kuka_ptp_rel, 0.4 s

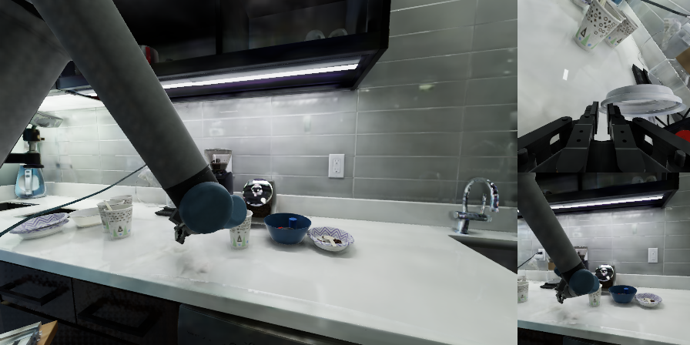R joints -183 -63 125 -108 -31 180, 383 324 70, -31 87 -38, 61 48 63, 10. Camera 307 -313 310, 52 85 -10, 85 -52 0

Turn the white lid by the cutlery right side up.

PTP_REL {A1 -1.25, A2 3.43, A3 -0.19, A4 4.25, A5 1.08, A6 14.15}
GRIP(0.0)
